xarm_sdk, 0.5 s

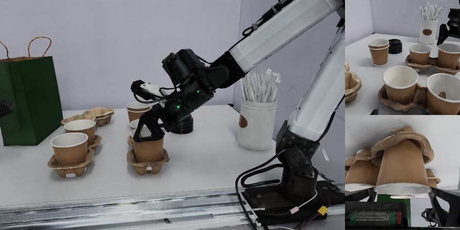R 179 -98 112, 39 65 -65, -86 51 -1, 88. L 248 252 168, 32 -95 -4, -95 -32 1, 36. Camera -395 -84 339, 94 -13 -31, -13 -99 0
right.set_servo_cartesian([179.4, -98.4, 111.9, -179.6, 49.4, -120.4])
right.set_gripper_position(810)
left.set_servo_cartesian([247.8, 252.2, 167.7, 172.0, -87.6, -63.2])
left.set_gripper_position(332)

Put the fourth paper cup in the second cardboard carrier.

right.set_servo_cartesian([181.2, -95.0, 100.9, -179.8, 51.0, -120.5])
right.set_gripper_position(780)
left.set_servo_cartesian([247.7, 252.0, 167.6, 171.9, -87.6, -63.1])
left.set_gripper_position(330)
